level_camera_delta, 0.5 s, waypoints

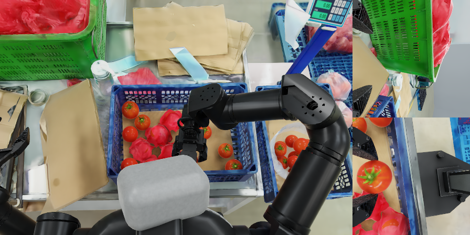R 51 1058 280, 0 98 -21, -99 2 11, 61. L -487 888 356, 33 26 91, 94 -1 -34, 92. Camera 1397, 1 92 38, 100 -1 0

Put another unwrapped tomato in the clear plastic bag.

R628389546514490508497
